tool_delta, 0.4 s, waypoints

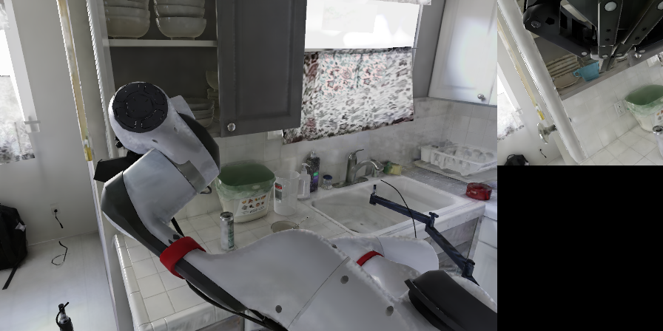R -227 214 711, -27 43 87, 93 35 11, 0. Camera 995, 0 34 94, 100 0 0

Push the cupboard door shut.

R467436484487515522500
